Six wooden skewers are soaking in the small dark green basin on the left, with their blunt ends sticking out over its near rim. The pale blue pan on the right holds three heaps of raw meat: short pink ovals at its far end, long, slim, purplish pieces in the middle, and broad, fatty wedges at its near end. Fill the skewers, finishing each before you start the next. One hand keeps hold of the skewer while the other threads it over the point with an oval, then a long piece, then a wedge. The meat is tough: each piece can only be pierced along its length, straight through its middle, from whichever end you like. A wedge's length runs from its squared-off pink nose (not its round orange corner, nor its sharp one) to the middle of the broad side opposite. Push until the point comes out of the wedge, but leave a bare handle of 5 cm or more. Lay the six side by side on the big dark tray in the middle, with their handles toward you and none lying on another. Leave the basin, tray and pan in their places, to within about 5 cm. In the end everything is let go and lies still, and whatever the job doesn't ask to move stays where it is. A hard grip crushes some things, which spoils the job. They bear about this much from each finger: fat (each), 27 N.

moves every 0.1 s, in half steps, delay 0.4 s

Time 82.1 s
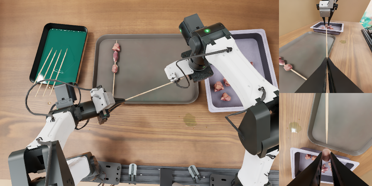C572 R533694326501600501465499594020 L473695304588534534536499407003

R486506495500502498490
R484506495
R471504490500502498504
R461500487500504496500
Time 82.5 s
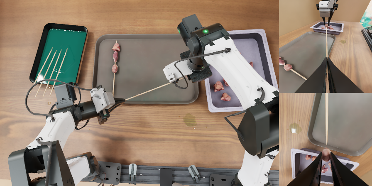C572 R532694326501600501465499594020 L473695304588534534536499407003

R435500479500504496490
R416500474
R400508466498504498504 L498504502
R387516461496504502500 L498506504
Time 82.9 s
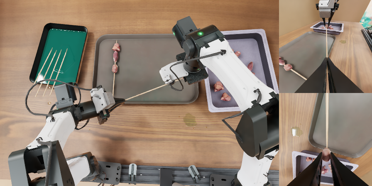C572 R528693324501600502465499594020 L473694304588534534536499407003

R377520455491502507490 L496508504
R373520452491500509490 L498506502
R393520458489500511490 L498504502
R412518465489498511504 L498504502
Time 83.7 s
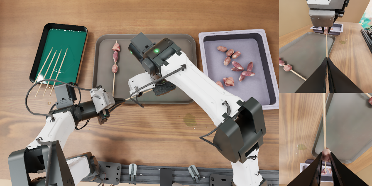C572 R504691316506600506465496594020 L473694304588533534536499407003

R463516483491498507490
R465516485491496507504
R469516486491496507500
R471516488491496507500
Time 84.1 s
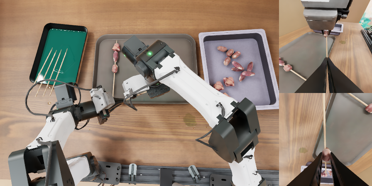C572 R501692314505600506466496594020 L473694304588533534536499407003

R471516488492496505490
R473512488492496505490
R479508488494498506490
R487502489496498506504 L502494500
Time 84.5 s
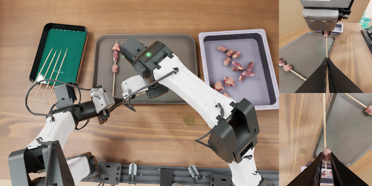C572 R500692314505600506466496594020 L473694304588533534536499407003

R492502493 L502494500
R496502496498500502490 L502494500
R498502498 L502494500
R500502498500500500504 L502494500
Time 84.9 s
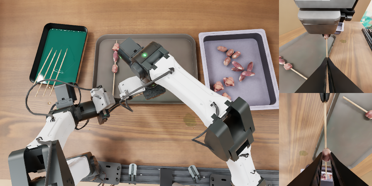C572 R497693313503600503465498594020 L473695304587535534537499407003

L502494500
R502502500500500498490 L502496500
L502494500
R504502502500500498504 L502496500
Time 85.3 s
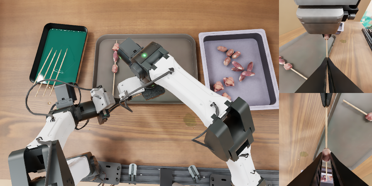C572 R496693313502600502465499594020 L473695304587535534537499407003

R504502502 L502496500
R504502502500500498490 L502496500
R504502502 L502496500
R504502502500500498522 L500496500
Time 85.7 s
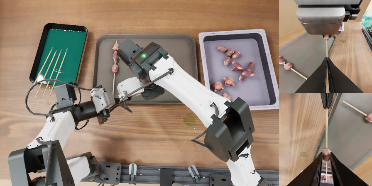C572 R496693312502600502464499593020 L473695304587535534536499407003

R506502502500502498522 L500496498
R508502507502502496514 L500496500
R517502515504504494500
R519502515504504494500
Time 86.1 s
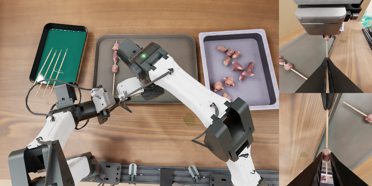C572 R496693312501600501464499593024 L473695304587535534536500407003

R519502515504504494500
R517500515504502494500
R515500513504502494500
R525482516
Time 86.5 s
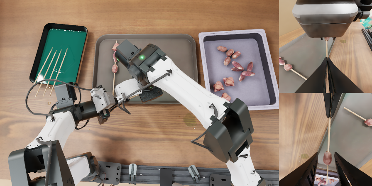C572 R494693310499600500463500593041 L473695304588534534536500407003

R535468517
R574460532502516498500
R607458542502528498500
R647466551502548498500
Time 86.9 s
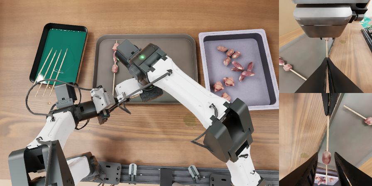C572 R495693311500600501463499593041 L473695304588534534536499407003

R673478551504562498500
R681492550504570496500
R679500552502572496500
R675502549502568496500
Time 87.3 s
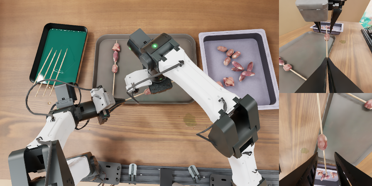C572 R505690317502600500474501597041 L473695304588534533536499407003

R673502551502566496500
R673506549502562496500
R672510553502560496500
R659518552498556498500
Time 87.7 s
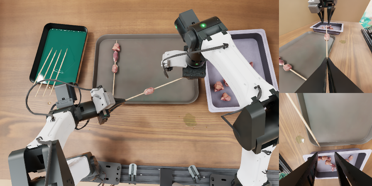C572 R535690328503600499513501599041 L473695304588534533536499407003

R645526547496550498500
R594538527496532498500
R551546512496518498500
R518534503498506498500
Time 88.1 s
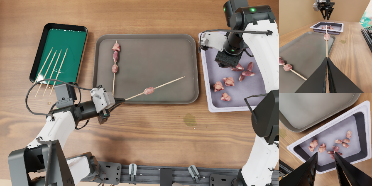C572 R564691338503600500547498588041 L473695304588534534536499407003

R502528496
R503524490494502500500
R501522486492500499500
R501520488492500499500
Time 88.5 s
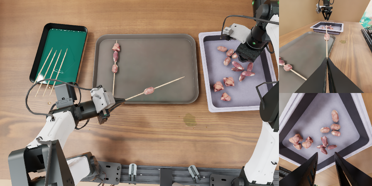C572 R581695344505600499563497578041 L473695304588534534536499407003

R501520488494500502500
R501520488494500502500
R501516488494500500500
R500508494
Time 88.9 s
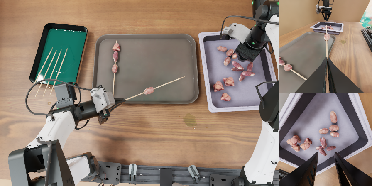C572 R581696345505600500563497577041 L473695304588534534536499407003

R502504496
R502504498
hold
hold
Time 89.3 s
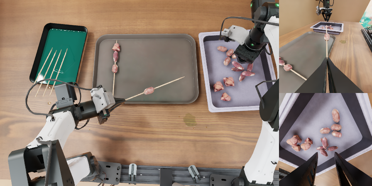C572 R581698343505600498563498577041 L473695304588534534536499407003

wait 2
R498500498500500502496
R498502496
R498508494502496506500
R500514494505492508500
R500520494507490509500
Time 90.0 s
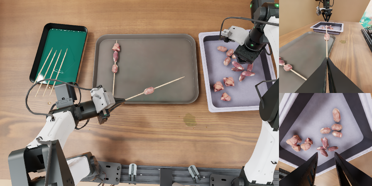C572 R580698343505600497563499577041 L473695304588534534536499407003

R502518496509492511500
R500512502511494509500
R497508508512496507500
R495500510512496505500
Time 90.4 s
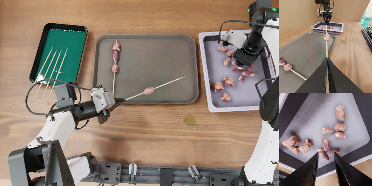C572 R581704342504600496562501578038 L473695304588534534536499407003

R493496510510496505500
R493494508510496505500
R495492510510498505500
R495488508508498505500
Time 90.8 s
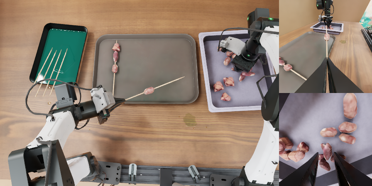C572 R582712341502600497561502579038 L473695304588534534536499407003

R495482510508498503500
R495480510508498503500
R495480508506498502500
R495480508506498504500
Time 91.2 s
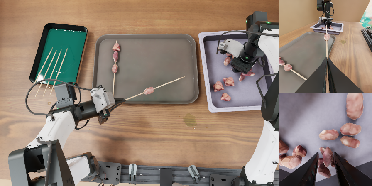C572 R582715341502600498561501579038 L473695304588534534536499407003

R495478508506498504500
R495480508506498502500
R497480508506498502500
R499480508506498500500
R499480508506498500500
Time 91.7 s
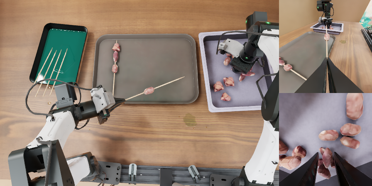C572 R581716341501600498561501579038 L473695304588534534536499407003

R502482506
R502488504
R502496502
hold
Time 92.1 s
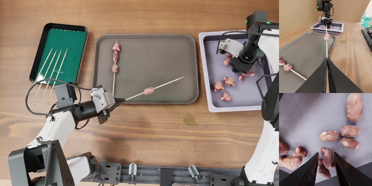C572 R581715341500600499560501580038 L473695304588534534536499407003

hold
hold
R502500502500500500473
R500500502500500500473
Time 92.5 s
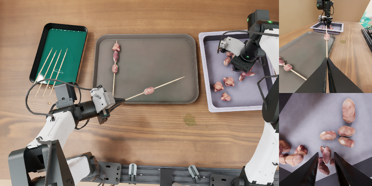C572 R581713342500600501560499580038 L473695304588534534536499407003

R500500502500500500487
R500500502500500500489
R500500502500500500490
R500500502500500500490
R499496508502500500490
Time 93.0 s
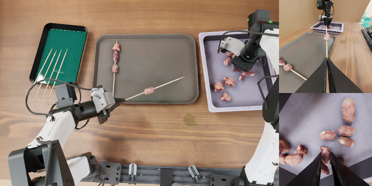C572 R581713342500600501560499580022 L473695304588534534536499407003

R501490512504500500490
R501474512506498498490
R501460510504494498490
R494432502502468498490
R488408501504442496490
R445410482504406494490
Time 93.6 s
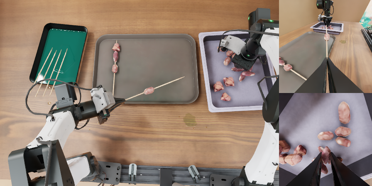C572 R581712343500600503560498580022 L473695304588534534536499407003

R404420465504380494490
R356446441500372494490
R333474421494376494490
R344496418490398493490
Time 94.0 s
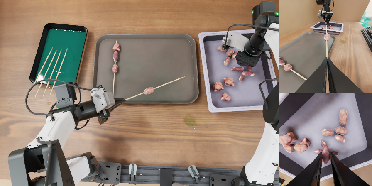C572 R581702342500600502547499588022 L473695304588534534536499407003

R359504425491416491490
R392508446490448493490
R417512462492472493490
R444512476494488494490
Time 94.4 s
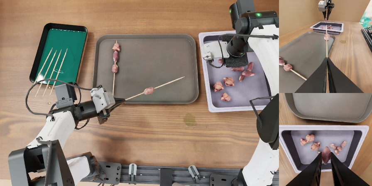C572 R559691336499600506487494599022 L473695304588534534536499407003

R455514487496496496490
R471514492496498496490
R482516495496500494490
R490518495494502494490
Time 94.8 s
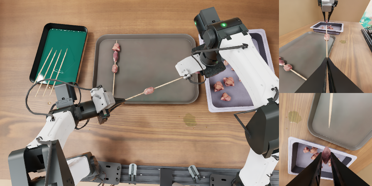C572 R540690329499600503459497591022 L473695304588534534536499407003

R492518495494502494490
R492520495494502494490
R494522496494500494490
R494524494494500494490
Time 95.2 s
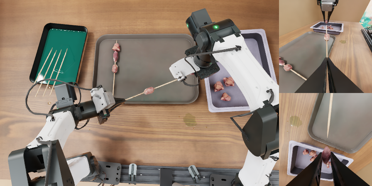C572 R536689328498600504457496590022 L473695304588534534536499407003

R496522496494500494490
R500516496496500496490
R502510498
R502504498
